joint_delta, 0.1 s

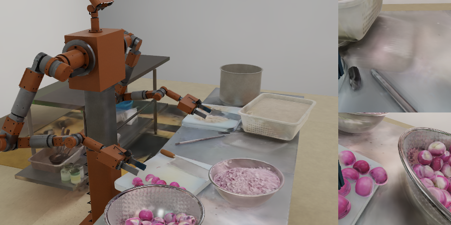R joints 69 -70 -83 -120 13 30 -8, 389 -389 171, 94 0 -34, 10 -96 27, 88. L joints -65 -88 103 -129 21 38 -18, 465 390 154, 92 -1 -39, -1 -100 -1, 88. Camera 988 -1677 933, -32 88 -34, 94 34 0

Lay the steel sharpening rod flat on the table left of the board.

R500500500499501501500500 L497497501502503506496500
